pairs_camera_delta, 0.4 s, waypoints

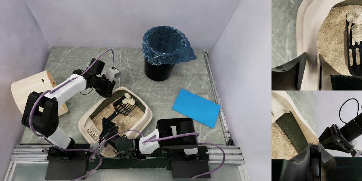R -156 150 858, -77 -53 35, 15 -69 -71, 11. L -146 20 973, 47 22 85, 67 55 -51, 21. Camera 965, 3 -51 -86

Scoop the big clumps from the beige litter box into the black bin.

R: position x=-20 y=-17 z=-40 rotation rx=+10.7 ry=+10.6 rz=+0.7 grip=-11 | L: position x=-4 y=+6 z=+5 rotation rx=-0.7 ry=-0.9 rz=+0.8 grip=-9
